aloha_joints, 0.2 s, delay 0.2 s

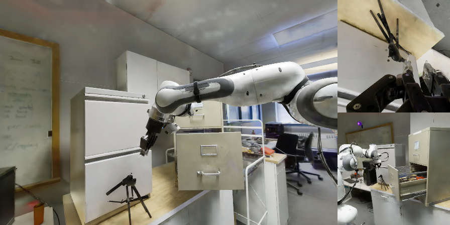R joints 16 1 4 -96 7 121 -19, 620 246 527, 34 25 -90, -59 81 0, 18. Camera 38 527 682, 80 -60 5, -59 -80 -4
[0.272, 0.023, 0.072, -1.680, 0.122, 2.109, -0.328, 0.22]

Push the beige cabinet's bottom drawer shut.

[0.270, -0.204, 0.090, -1.887, -0.095, 2.095, 0.239, 0.07]
